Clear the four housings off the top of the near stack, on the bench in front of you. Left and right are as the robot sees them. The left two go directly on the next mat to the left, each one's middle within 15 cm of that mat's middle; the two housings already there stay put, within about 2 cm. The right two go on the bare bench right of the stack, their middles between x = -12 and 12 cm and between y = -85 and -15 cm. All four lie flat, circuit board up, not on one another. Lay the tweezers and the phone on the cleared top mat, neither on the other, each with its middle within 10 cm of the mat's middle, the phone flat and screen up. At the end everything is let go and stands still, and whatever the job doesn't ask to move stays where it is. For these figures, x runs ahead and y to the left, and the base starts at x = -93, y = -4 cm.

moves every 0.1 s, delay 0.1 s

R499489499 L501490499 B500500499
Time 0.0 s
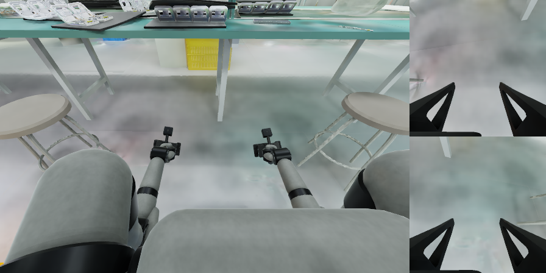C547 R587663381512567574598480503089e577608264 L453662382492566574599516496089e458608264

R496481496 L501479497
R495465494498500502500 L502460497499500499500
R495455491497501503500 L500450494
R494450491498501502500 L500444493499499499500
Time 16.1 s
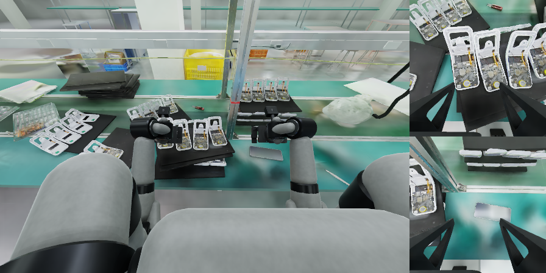C546 R568615365501578562600500500089e570603266 L464616365501578562600500499089e462603266

B519501500
B519501500
B519501500
B519501500
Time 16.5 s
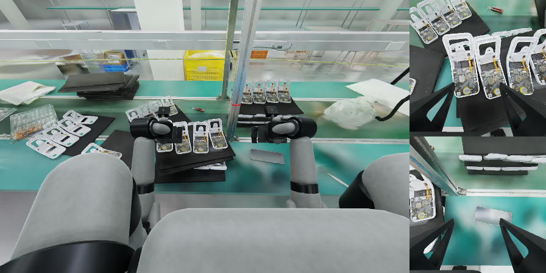C546 R564617363500578562600500500089e566606264 L460618362500578562600500500089e458605263

B519502500
B519502500
B519502500
B514501500
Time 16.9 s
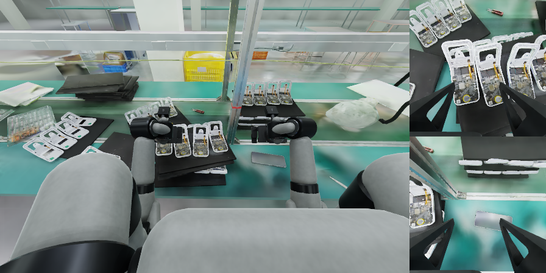C546 R564617363501578562600500499089e566606264 L460618364501578562600500499089e458605264

B509501500
B505501500
hold
hold
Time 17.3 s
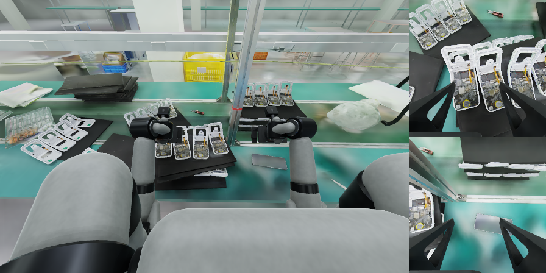C546 R566618363501578562600500499089e567606263 L462618363501578562600500499089e459606263

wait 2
R490498497499499500500 L496498494497497501500
R481498493498498501500 L492497487494494501500
R470496490498497502500 L488495480492491502500
R467493489498497502500 L486497478494491503500
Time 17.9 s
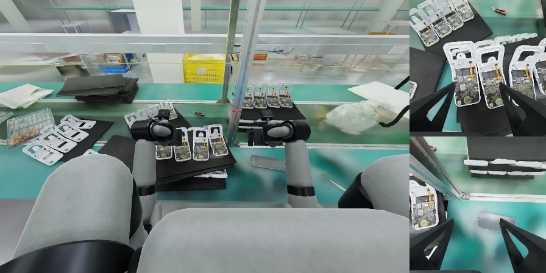C546 R560623361499580560600500502089e566607261 L461623359497581559600501504089e462606261

R477493493 L490495484492493502500
R482493495498499501500e485473489 L492491486492493502500
R476493492497498501500e480476490 L491496488493494502500
R459492488497496504500 L493504488494495501500
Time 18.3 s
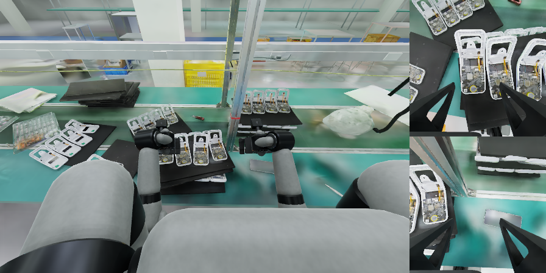C546 R550629358496582558600500505089e560607257 L457629355490585552599504513089e466607258

R463493488497497503500 L493508490495496501500
R466496489497497502500 L494511494498497501500
R466498488496497501500 L495514497
R466499489496497501500e475498498 L495515498
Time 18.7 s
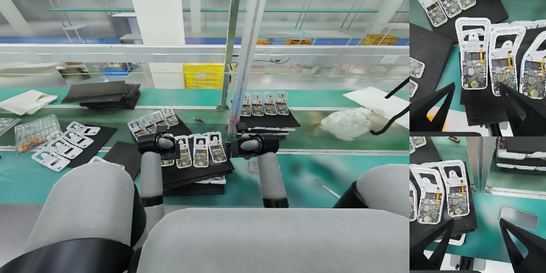C546 R536630354491583554599504510089e553606256 L457635354489587549599504514089e468606258

R480499493e484499499 L496509498e503501498
R480502506497498502500 L497504498e506501499
R477506516497497501500 L502501499
R475502520498497502500 L504498500
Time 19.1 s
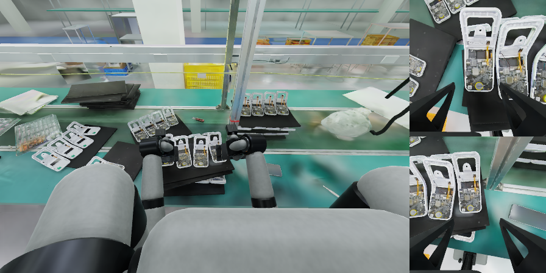C546 R527634354489587548599505513089e547605259 L455638354487587548599506516089e469607257

R484500528500498502500 L501499499
R490503532500498502500
R495503530
R496499521501499502500e492492515 Le508500501
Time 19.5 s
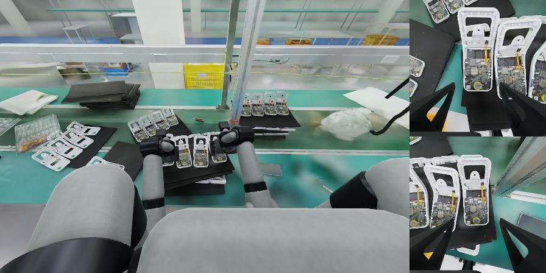C546 R523636365488587547599506515089e545602267 L455638353487587548599506516089e470607257

R494502513e490495507 Le509500502
R495507509 L502499500
R496510507
R500507506
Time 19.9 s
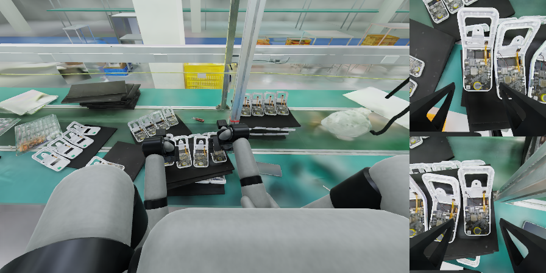C546 R522640368486587547598507516089e544601271 L456638354488587548599505515089e471607257

R498503506
R498502505
R499503503 L503499500
R500504503 L502498500
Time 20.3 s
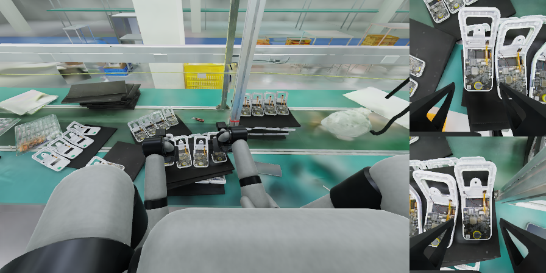C546 R521642369486587547598507517089e544600271 L455638353487587548599507516089e471607257

R499505502e493499499 L501498500
R500503501e493499499
R497499501
R498498501
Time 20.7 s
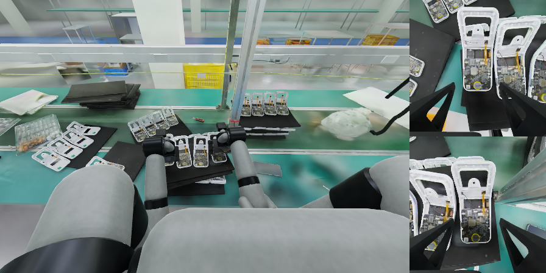C546 R522644370486587548598507517089e543600271 L456638353487587548599506516089e471607257

R498498502
R499498501
R499498501
hold
hold
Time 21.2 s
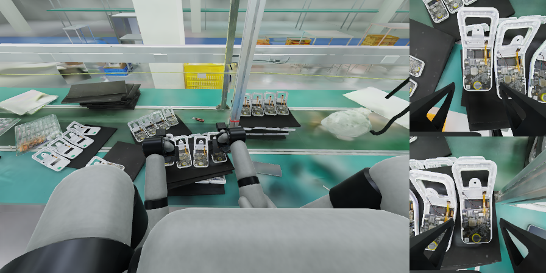C546 R521644370485587548598508517089e543600271 L456638353487587548599506515089e471607256

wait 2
R499505502500499500500 L499507500
R498511504501497499500 L497514500501501501500
R500514503 L497519499
R502511502 L497518497
R502510501 L497514499
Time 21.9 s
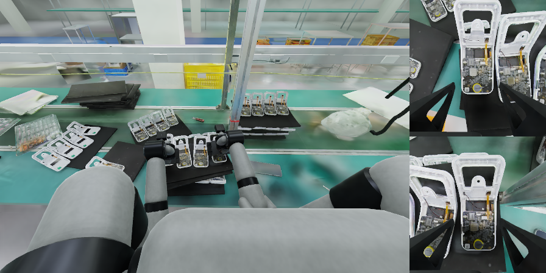C546 R520648371484586548598508519089e543600271 L455643354487586549599506515089e471607255

R502510500 L497512499
R502507500 L497510498e505499499
R503504500 L498507498e506499500
R502501500 L501503500
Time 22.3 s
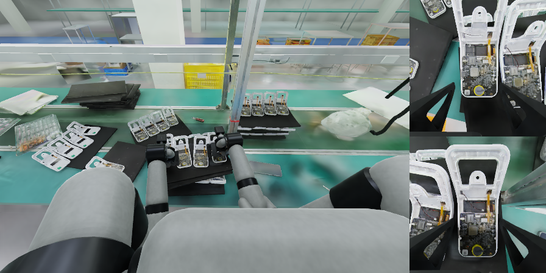C546 R520651371484586548598508519089e543600271 L454646353486586548599507515089e472607254

R502500500 L502502501
R502500500500500499472 L501502500499500500473
R502500500500500499472 L500501500499500500473
R502500500500500499485 L500501500500500500485
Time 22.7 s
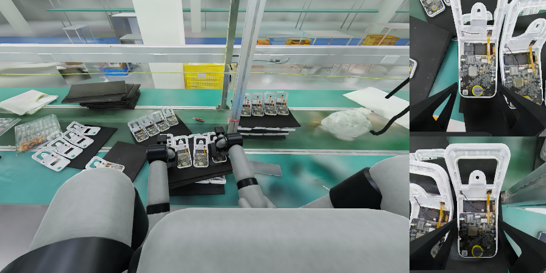C546 R520651371484586548598508519075e543600271 L454647353487587548599507515075e472607254

R502500500500500499489 L500501499500500500488
R502500499500500499489 L500500500500500500488
R502500499500500499489 L500500500500500500488
R502495499 L495497499
R502490499 L491494498
R503482499 L493484498
R501476499 L494474497
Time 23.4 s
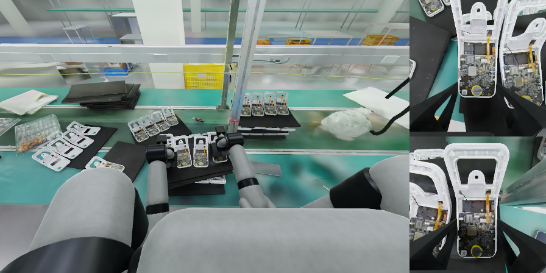C546 R521650371485586548598507518073e543600271 L454647353488587548599506514074e472607254

R499474500 L498469501
R498476500 L500470504
R499485500 L500482502
R498492500 L499490502
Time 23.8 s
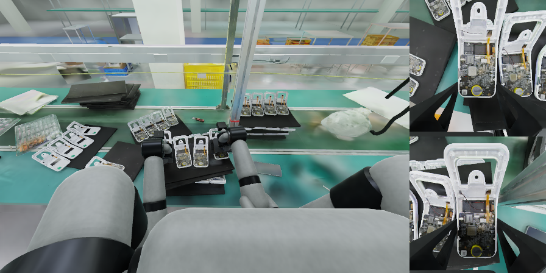C546 R522642371485586548598507518073e543600271 L453638352487587547599506515074e470607255

R498496500 L499494501
R498496500 L499494501
R498496500 L499494501
R498496500 L500495501
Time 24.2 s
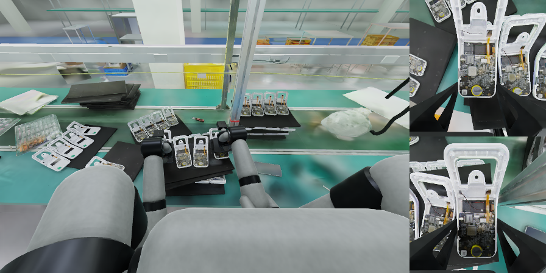C546 R522642371485586548598507518073e544600271 L453638352487587548599506515074e470607256

R498496500 L499496501
R498497500 L499497501
R499498500 L500498501
hold
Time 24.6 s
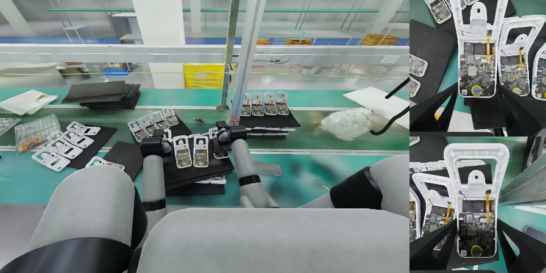C546 R522642371485586548598507518073e545601270 L453637352487587548599506515074e469607256

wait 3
R500499489500497500490 L490502503
R500499478500494500490 L480505505500500499490
R506504468499492500490 L469509508500500498490
R511511462498490499490 L468510509500501497490
R514510461498490499490 L466510510501501498490
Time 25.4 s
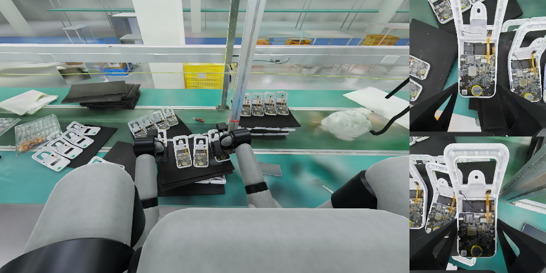C546 R523640361481586548596506529073e551603265 L443640355490587548599503514074e464606257

R509507475498494499490 L479505507
R509506483499493499490 L479506506500500498490
R510505483500489500490 L473508509500501497490
R516505482500487499490 L462510509500500498490
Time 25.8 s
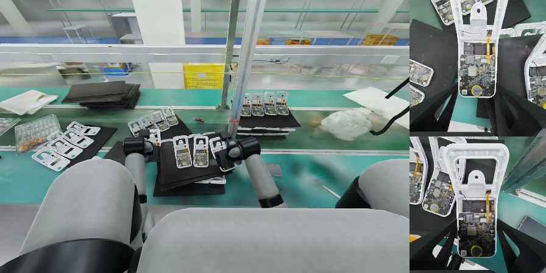C546 R526643351475587544592506540073e562605258 L433644358493587549599500514074e458604259

R512503490500492499490 L476506506
R512502493501492499490 L479505507501501499490
R514501492502489500490 L473507509502501497490
R522504489501487499490e547482497 L462510508
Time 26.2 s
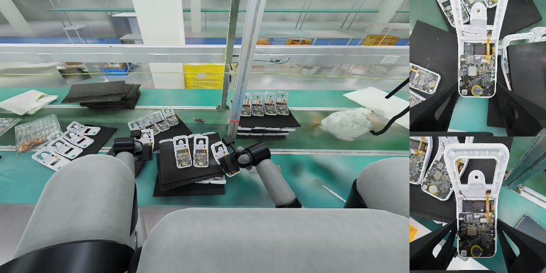C546 R531644347470587541585505552073e575602256 L423647362496586550599497513074e451600262

R514504492500492499490e533485500 L475506505e482488506
R519502497501492498490 L479505507501501498490e483487507
R520502497502490499490 L468506509501501499490
R528506492501488498490 L463510508500500498490
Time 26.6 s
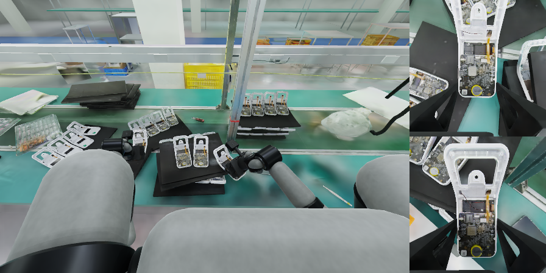C546 R536646343466587536577504564073e589596255 L413651365499586551599494512074e445596266

R519504495500492499490 L473504505
R521503494500490499490 L485513503
R526504492501485500490 L493528503500501499490
R530505493501489498490 L495527498
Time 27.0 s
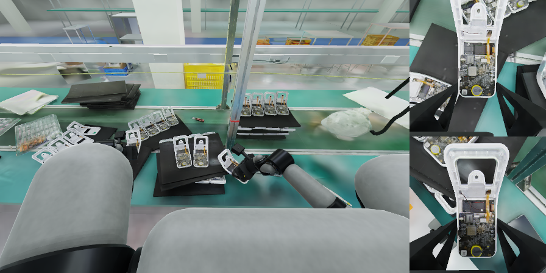C546 R544648339460587530565503576073e600588253 L403657367498585552599495513074e442592270

R530507491500488498490 L503521499
R527507488500484500490 L503516504
R527508490499489498490 L503513501
R529509489499489497490e519472500 L504512498
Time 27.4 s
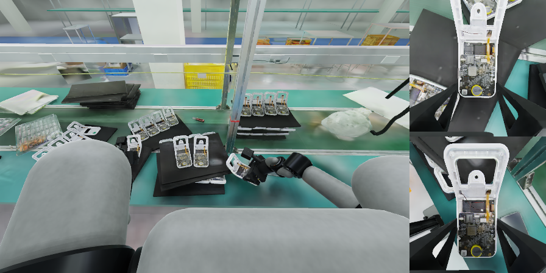C546 R556651336459588524552501586073e611578251 L403664367499586551599493513074e443591273

R528507487501484499490e519469500 L502510500
R528507489500488498490 L501509499
R528508490499488498490 L502506499
R528508488500483499490 L502506498
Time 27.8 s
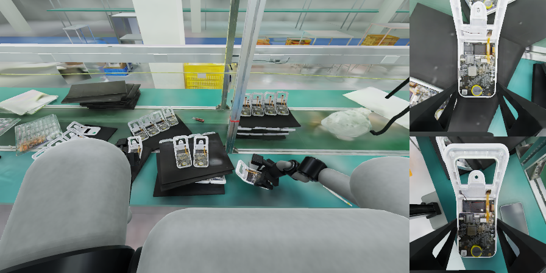C546 R562653332455587517537501593073e616570251 L403666367499585552599493513074e443591274

R527508491500489497490 L503505497
R518519496500493497490 L502505497499500500516
R504528498500491500490 L502505497499500500516
R502523498500494500490 L503505497499500499513
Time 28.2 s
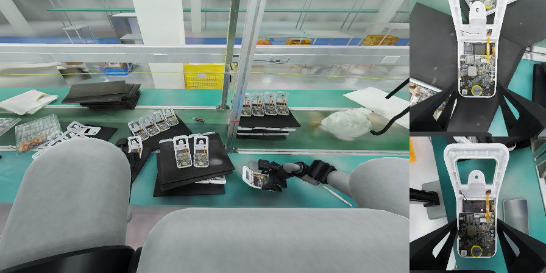C546 R572661329455589510521500598073e616569251 L404666368499585552599493513087e443591274

R497516498 L502503497
R497515502 L501501498
R501517501 L501494499
R498512500 L501487500
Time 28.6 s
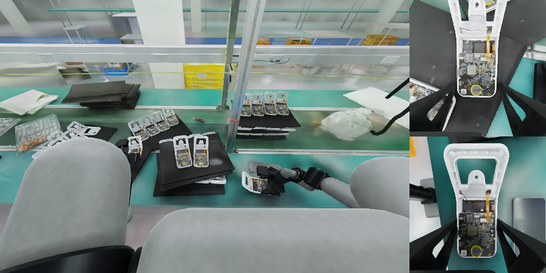C546 R572668329455589509520500598073e613574251 L404666367499586552599493513088e443591274

R497506501 L500479501
R499503501 L498476499
R500500501500499500517 L498477498
R500499500500499500517 L496478498
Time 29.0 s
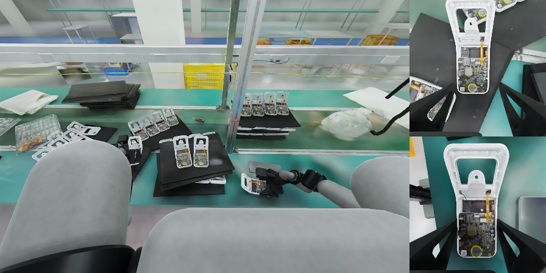C546 R571670329454588509520500598076e612577251 L405658368500586552599493512088e443592272

R499499500500499500513 L497486498
L497494498
R500494499 L498498497
R500487500 L498498498
